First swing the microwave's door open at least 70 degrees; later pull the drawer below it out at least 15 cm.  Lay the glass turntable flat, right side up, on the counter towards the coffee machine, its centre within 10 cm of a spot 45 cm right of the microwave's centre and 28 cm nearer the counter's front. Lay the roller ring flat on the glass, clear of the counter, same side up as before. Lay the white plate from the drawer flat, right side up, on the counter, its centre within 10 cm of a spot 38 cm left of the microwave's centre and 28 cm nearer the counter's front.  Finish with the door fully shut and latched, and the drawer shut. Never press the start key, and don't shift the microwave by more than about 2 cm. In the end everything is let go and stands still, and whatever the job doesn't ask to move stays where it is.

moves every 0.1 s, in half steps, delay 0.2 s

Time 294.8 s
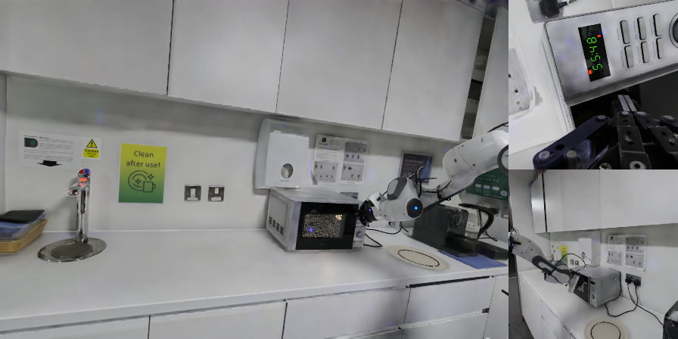C506 R636573553480536591490592461000e689490415

R483488545
R482488543
R484488543
R484488543
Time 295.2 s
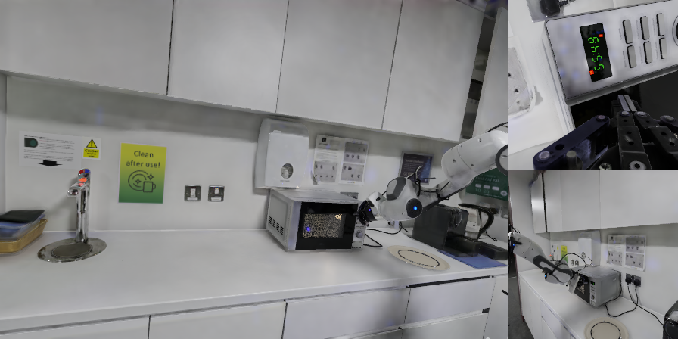C506 R636573554480536591490592461000e688490415

R484488543
R484488543
R484488541
R484488541
R484488541
R484488541
R485488538
R486488536
R486488531
R487488528
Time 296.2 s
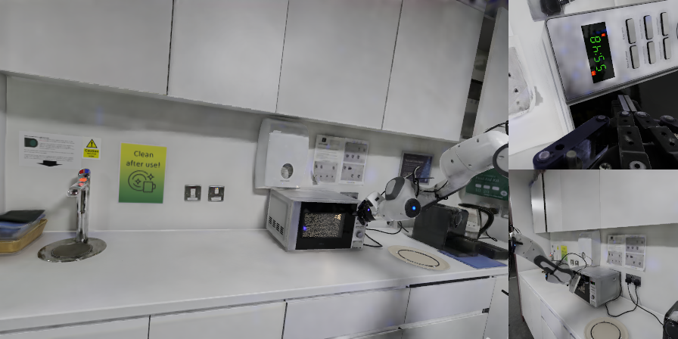C506 R636573556480536591490592462000e688491417

R490486525
R490486525
R490486525
R490486525
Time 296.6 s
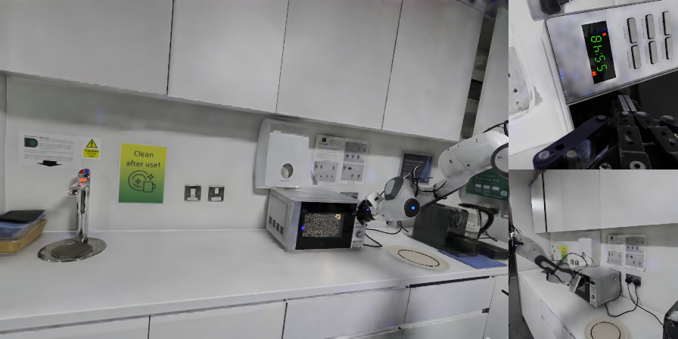C506 R635573556479536591490592461000e687491417

R490486525
R490486525
R490486525
R490486525
R490486525
R490486525
R494490496
R500492468
R502498433504502499500
R501502399
R486508364502506493514
R473512341502508489513
R460518327502510482522
R458524321500512478513
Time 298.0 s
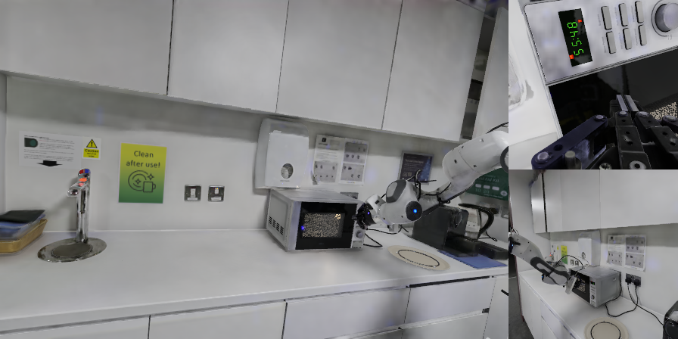C506 R632577546480538590490591459008e689490412

R461530322499514477523
R465534327499514475515
R468542334501512476523
R469548343502510478517
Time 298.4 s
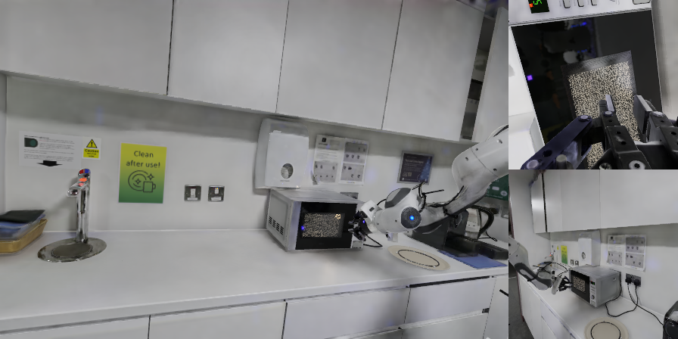C506 R619582523485542589494590457029e691488401

R468556351504508481519
R465564361504506483511
R462572369505506485521
R457582377505506490512
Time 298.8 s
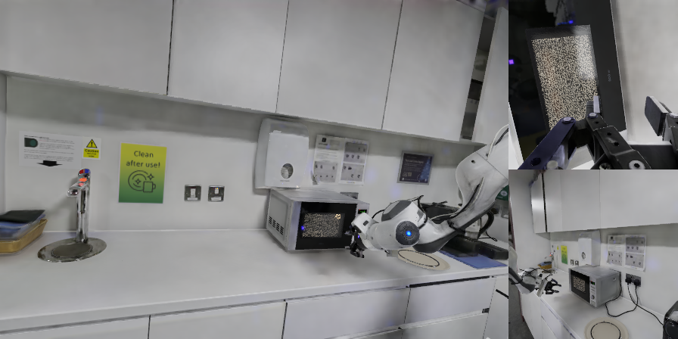C506 R607590499490544589499590456054e690488396

R452592381505504492521
R447596385506504493512
R446606401509500495518
R449614413511496496510
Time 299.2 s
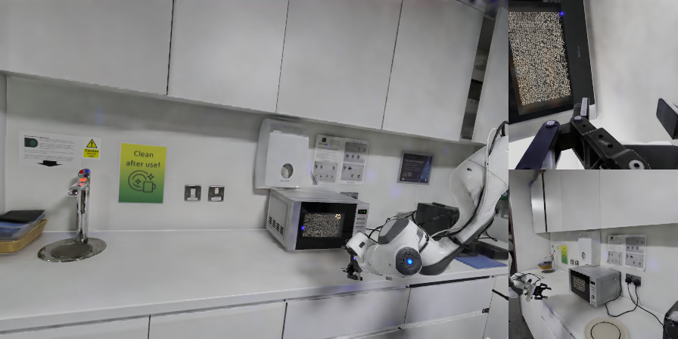C506 R597602479490543590502590457074e682489398

R460632441516490498507
R468646463521482498500
R478646481522478500500
R483640489522478500500
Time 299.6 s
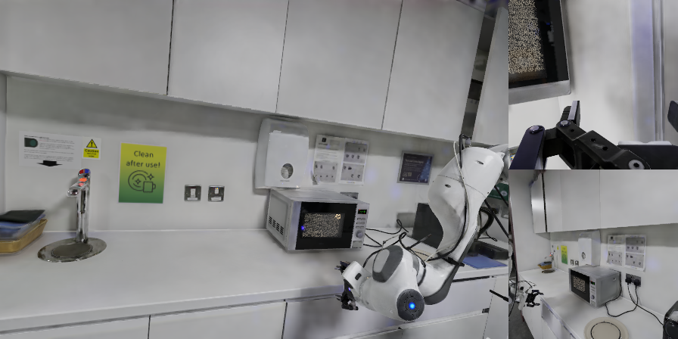C506 R587618465484538591504593463088e665495407

R490614495519482499500
R493592498519486499500
R495558508514490499500
R496534517513494499500
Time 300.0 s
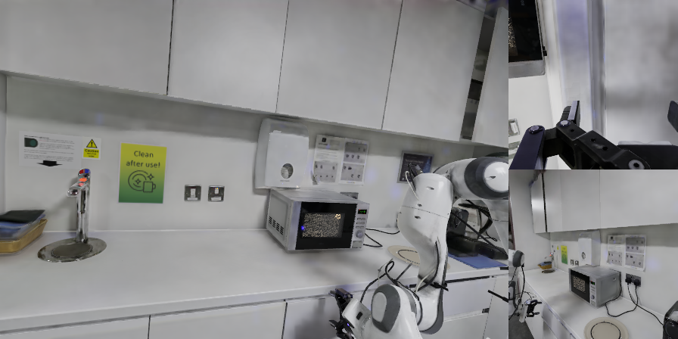C506 R584639462472530591506595471088e646508418

R500508517510498498500
R506492515508500499500
R510484509508502499500
R513480506507500497500
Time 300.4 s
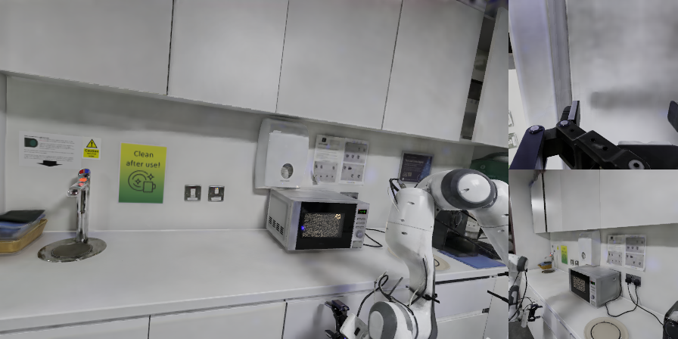C506 R581647463469527591507596474088e639516422

R515480505507500497500
R515482505507500497500
R516484502507500497500
R513486501
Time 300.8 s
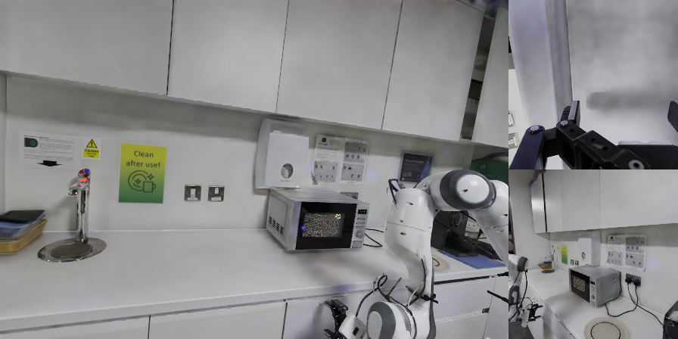C506 R581647464469527591506596474088e639517422

R511488500
R506490500
R504490500
R503492501
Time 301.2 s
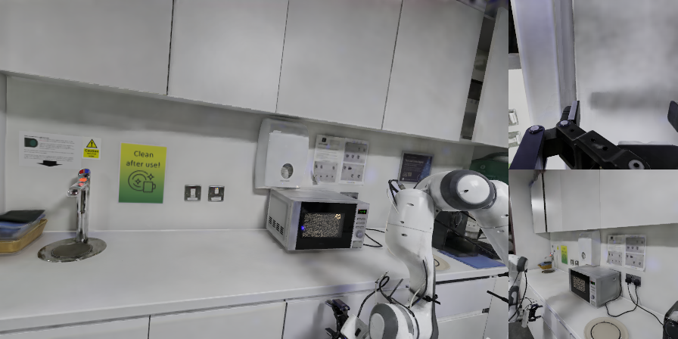C506 R582646464468524592507597477088e638517422

R503494501
hold
hold
hold
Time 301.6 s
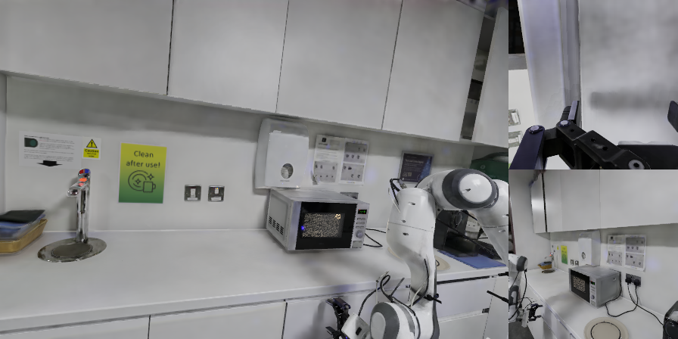C506 R583645464468523592507597478088e639516421

R499504498
R499504498
R500504500
R498504501
R498504501
R498504501
R498504501
R495504510
R493504520
R487504528
R483504534
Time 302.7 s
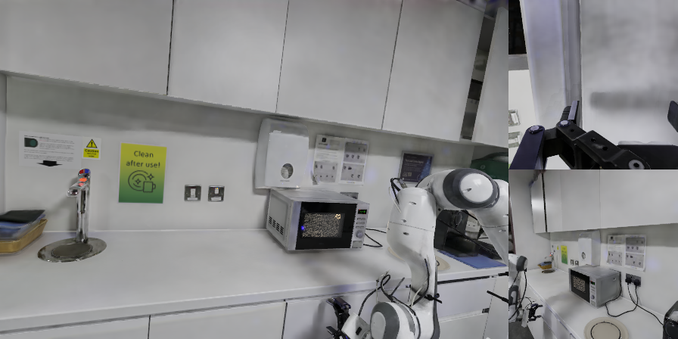C506 R583645465469524592508597478088e639516421

R481506533
R480510531
R483514528
R482518526
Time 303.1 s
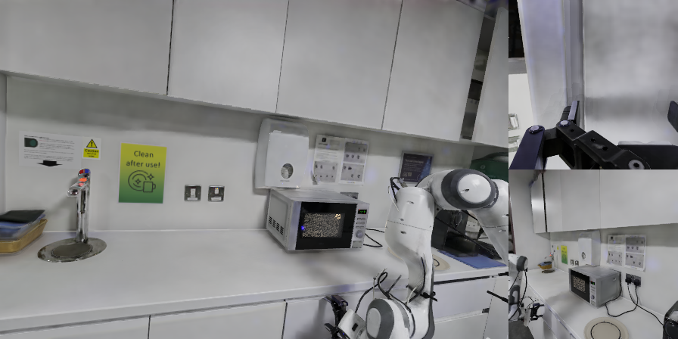C506 R582645468470523593508597478088e639516422

R483524524
R485528523
R485532523
R486534518
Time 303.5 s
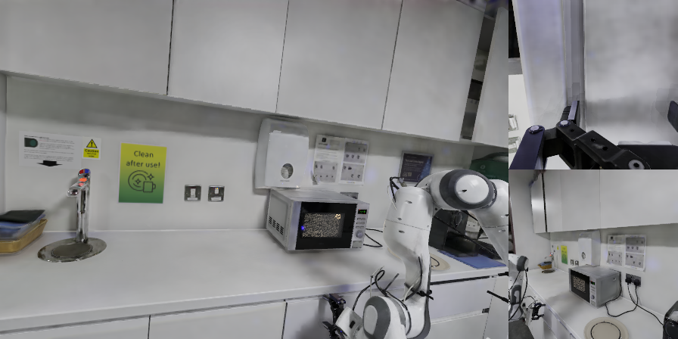C506 R581645471470524592508597478088e639516422

R488530513
R488526509
R492524507
R491524505
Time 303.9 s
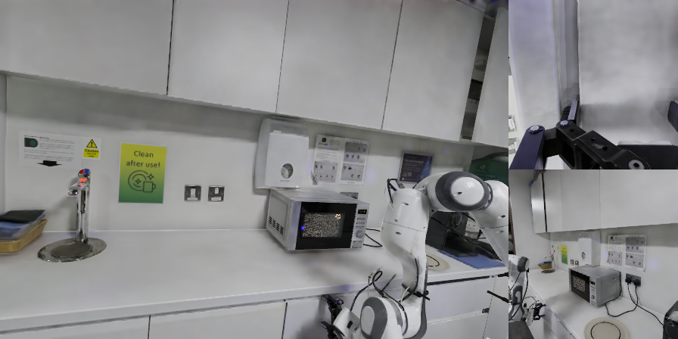C506 R581647473470523592508597478088e638518423

R491524505
R491524505
R491524505
R491524505
R491524505
R491524505
R491524505
R491524505
R491524505
R499526487
R505526468
R512526448
R517526429
R525526411494498500500
R529528399491498499500
R534528390481498496500
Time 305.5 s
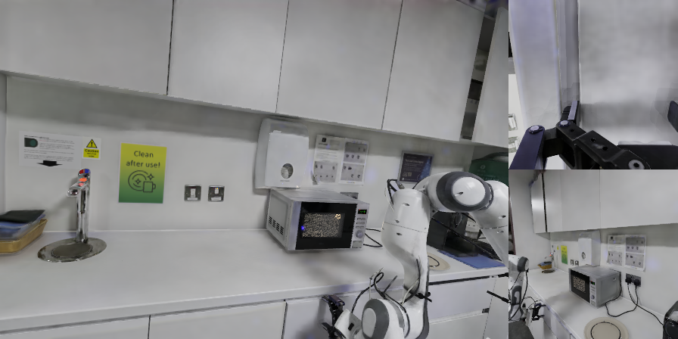C506 R581647470470523593508597478088e638518422

R537518391477500496500
R537506402473500498500
R535492407473500498500
R534484412473500498500
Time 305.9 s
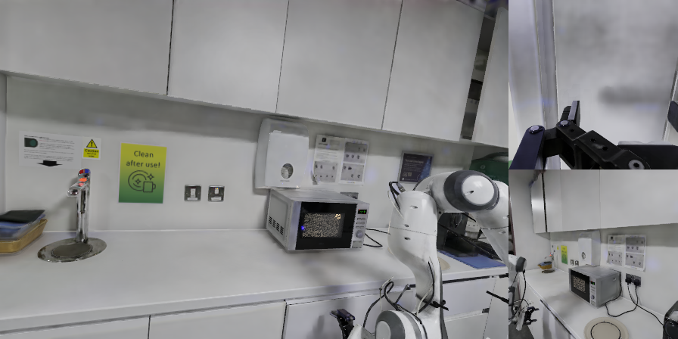C506 R586651454471532590512595470088e637517418

R536482411473500496500
R537482413474500495500
R537480413474500493500
R536482415474500493500
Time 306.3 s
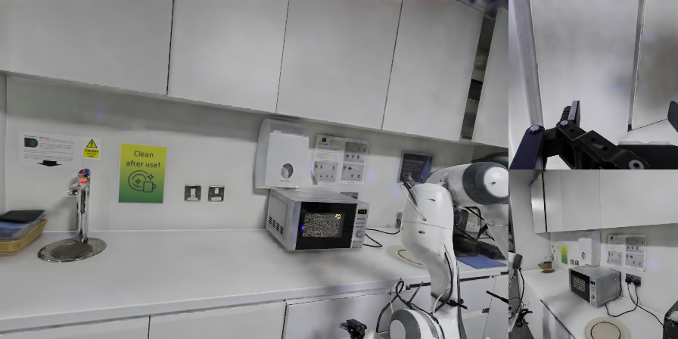C506 R590652439472546584515589457088e642511414

R534482416476500492500
R532482428478500493500
R528482435480500493500
R521484455485500495500
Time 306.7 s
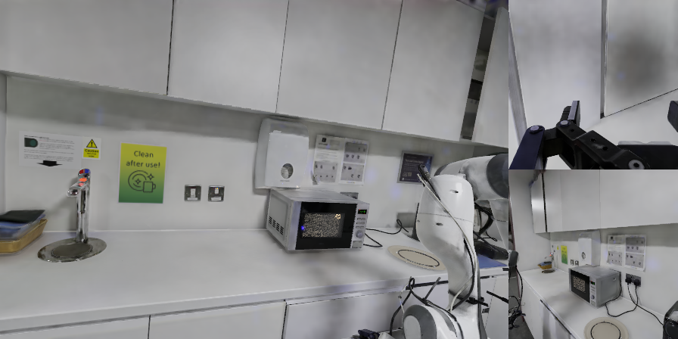C506 R595652426474557578518582445088e647505410

R514484471490500497500
R511486483495500498500
R509488486495500498500
R507490491
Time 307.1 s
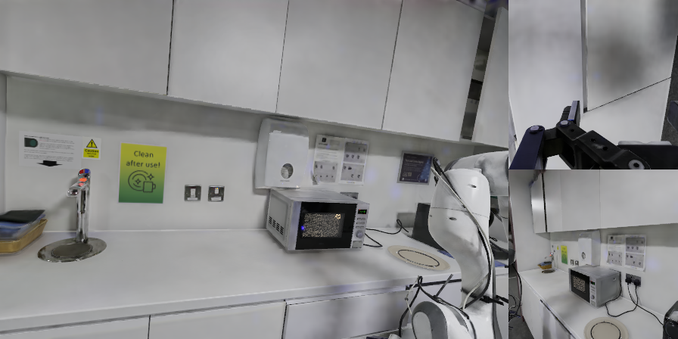C506 R598651416476566572521575438088e652501406

R503490497
R503488501
R501490504
R501490504
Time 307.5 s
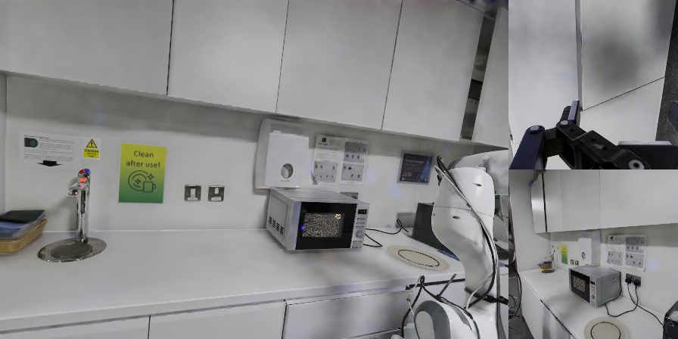C506 R599651414477567570521574436088e653501406

R500490504
R500490504
R500492504
R501496502
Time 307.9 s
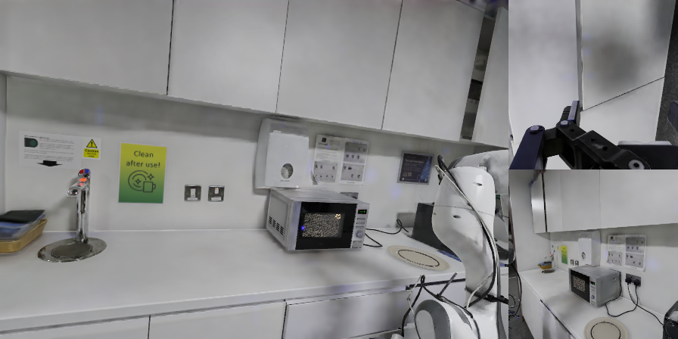C506 R599650414477567570521574436088e654500406

hold
hold
hold
hold
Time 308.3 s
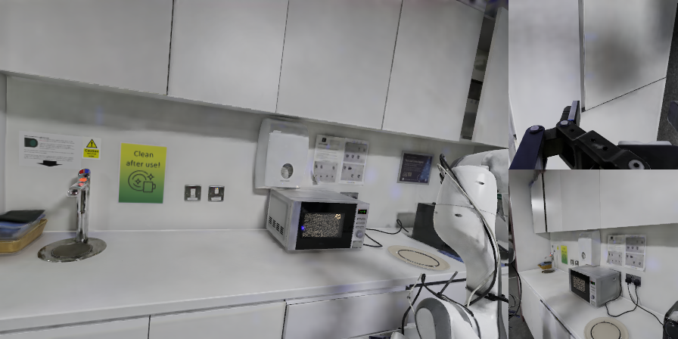C506 R600649414477567570521574436088e655500406

R489494528
R481488555
R467478592
R456472620
R450468635
R447468639
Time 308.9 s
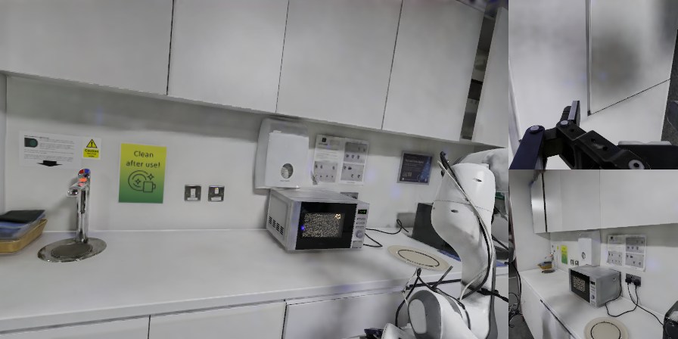C506 R598647422478567571521574436088e657498407

R446468637
R445470635
R454484614
R460498595
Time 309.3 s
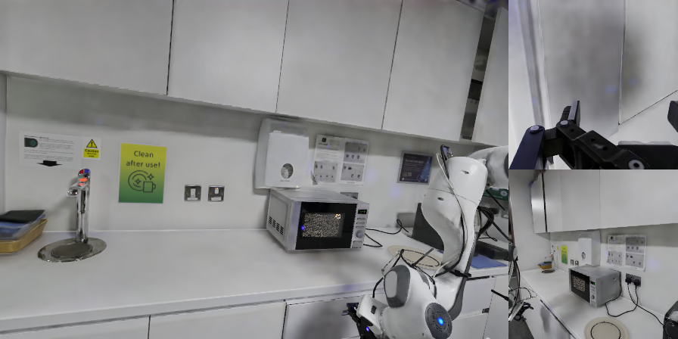C506 R591642442478567571520574436088e662497411

R469514568
R473528551
R477538539
R481546533
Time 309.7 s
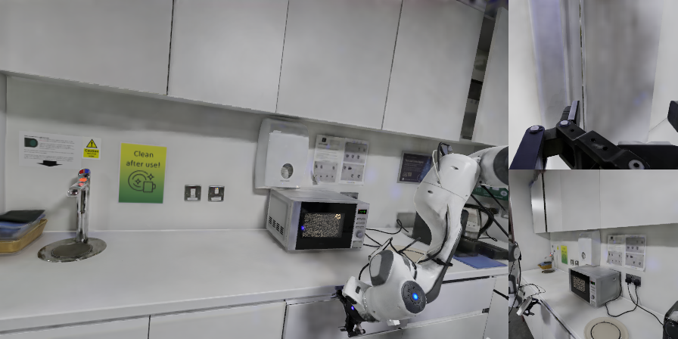C506 R587638455477567571520575436088e664496414

R482548531
R483548533
R483548533
R483546533
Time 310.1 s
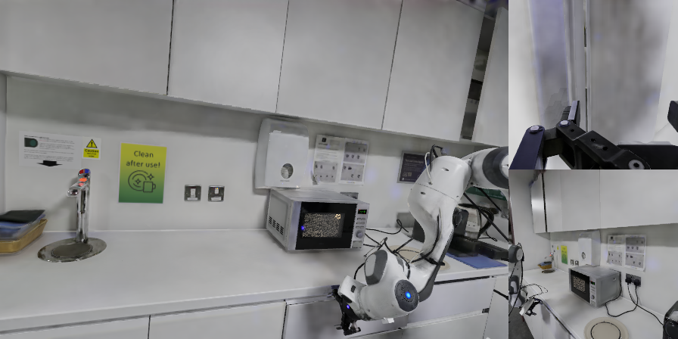C506 R585641460477567571521574437088e662498418

R484548532
R486548529
R489548521
R491548514
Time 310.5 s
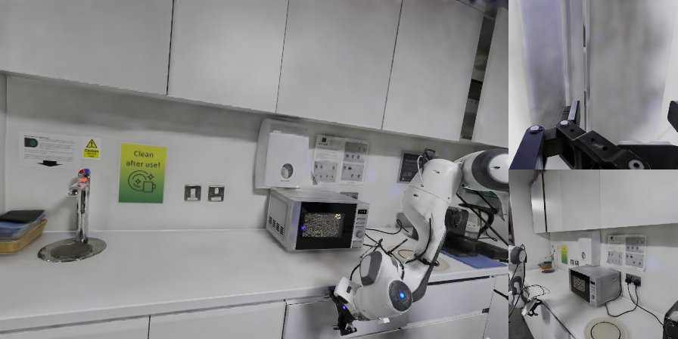C506 R584643462477567570522574436088e660500421

R494542511
R494534511
R495532510
R497532510
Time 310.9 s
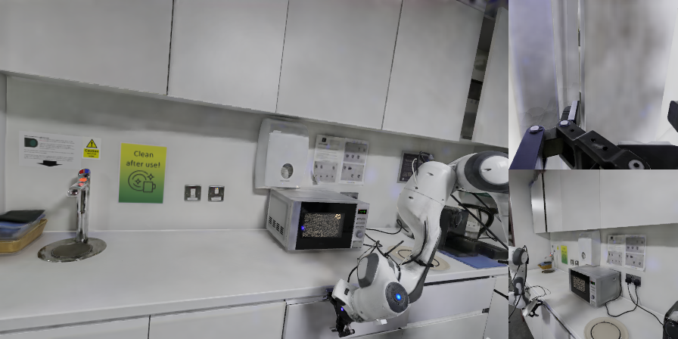C506 R583646464477568570523573436088e658502424

R497532510
R497530510
R498530507
R499526503
R501520497
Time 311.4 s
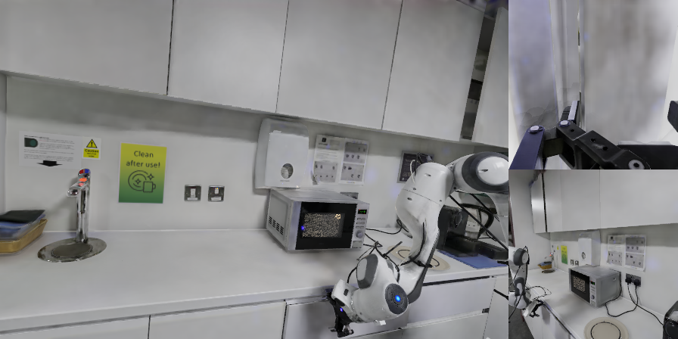C506 R583647465476567570522574437088e657503425

R503516492
R504514488
R506512487
R506512487
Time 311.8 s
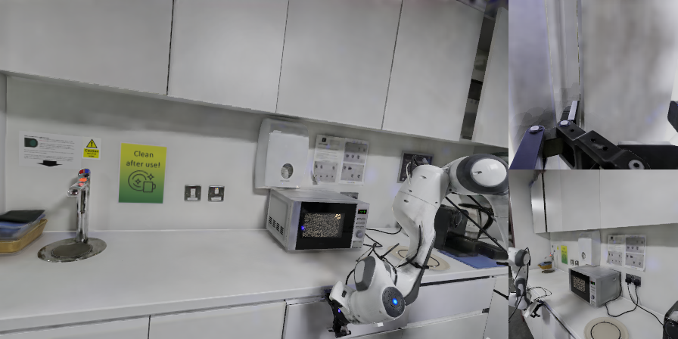C506 R582648466476566572520575437088e655505426

R506512487
R506512487
R506512487
R506512487
R506512487
R506512487
R511514472
R516514459
R521514444
R524514430
R533514408495498498500
R538514389492498497500
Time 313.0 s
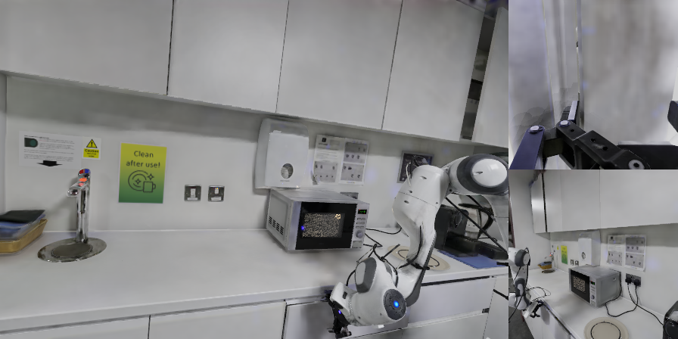C506 R582649465476565573520576439088e655505425

R545514373492498497500
R547514366490498497500
R548514363490498497500
R547514368490496495500
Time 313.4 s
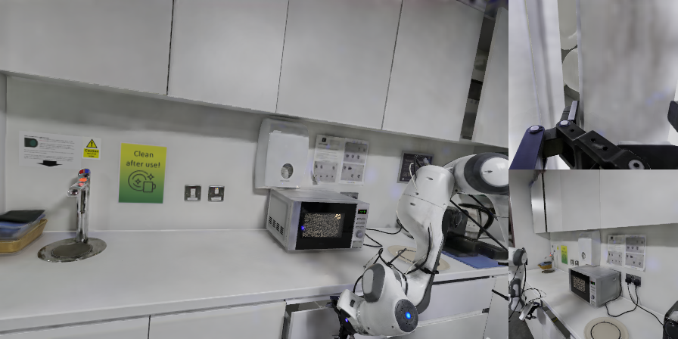C506 R585649456476564573519577439088e654503421

R546514370490496495500
R546514375492498495500
R544514376492498495500
R545514377492498495500
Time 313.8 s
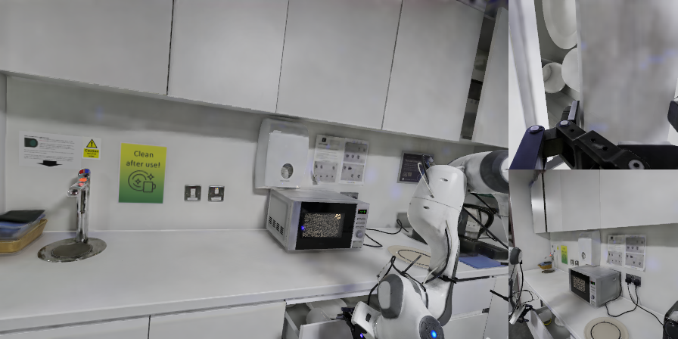C506 R590649442476564573519577439088e654502415

R542514383490498495500
R540514388490496495500
R535512407490496495500
R529512425492498495500
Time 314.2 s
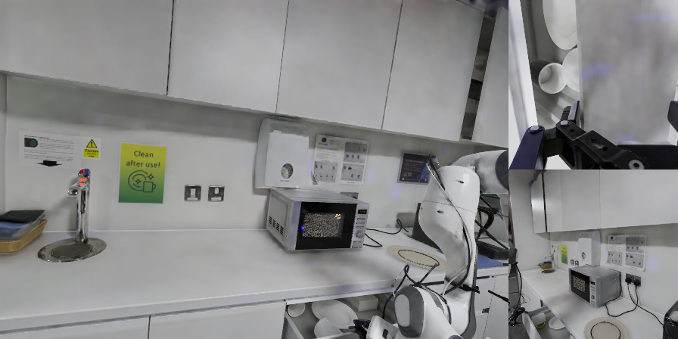C506 R594649429476564573519577439088e654501410

R524512441492498495500
R522512451492500497500
R517510461492500497500
R515510466492500497500
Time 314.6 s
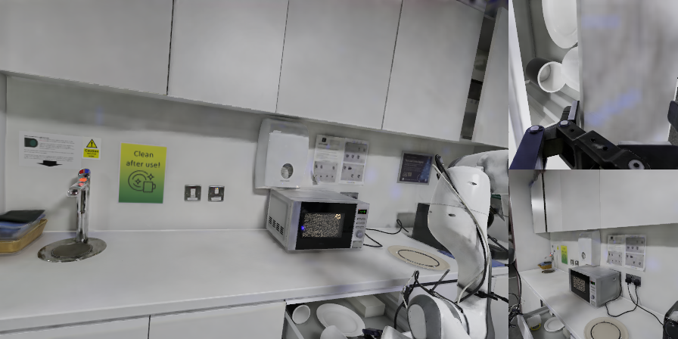C506 R597649421475564573520577439088e654500407

R514510471492500495500
R514510471492500495500
R515510473492500495500
R515510473492500495500
R513510473492500495500
R515510473492500495500
R515510473492500495500
R515510473492500495500
R515510473492500495500
R515510473492500495500
R515510473492500495500
R512488476492500495500
R511464479492500495500
R511438483492500495500
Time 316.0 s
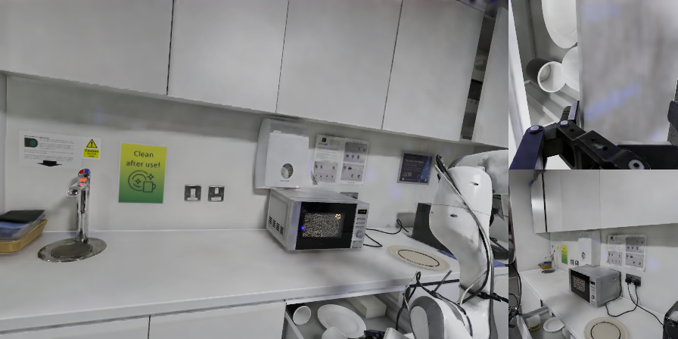C506 R597649419475564573519577439088e654500406

R508412493494500496500
R509378507497508497484
R512352521497518499484
R516340535498524501473
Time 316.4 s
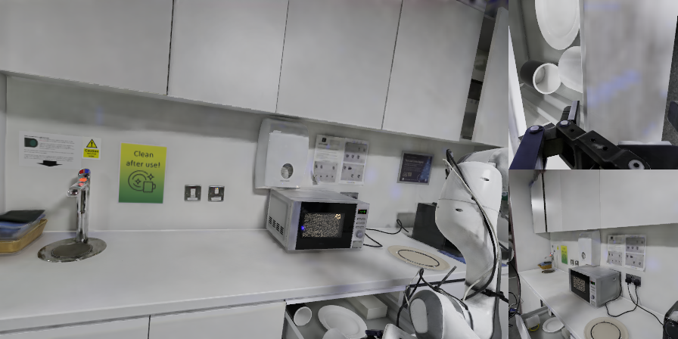C506 R598645416480569569519572434086e660497403

R518336540499524503483
R530370576497516503478
R540406609495510504484
R552446645490504502486
